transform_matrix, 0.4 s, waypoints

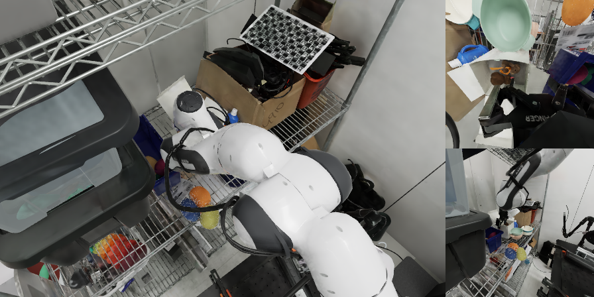R 780 -20 132, 30 -6 -95, -24 96 -13, 88. Camera 181 236 1098, 44 -30 -85, -56 -83 1
matrix: -0.925 -0.237 0.297 0.780 -0.265 0.962 -0.060 -0.020 -0.272 -0.134 -0.953 0.132; gripper: 0.088

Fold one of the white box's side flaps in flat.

matrix: -0.921 -0.228 0.315 0.786 -0.261 0.963 -0.066 -0.025 -0.288 -0.143 -0.947 0.128; gripper: 0.089
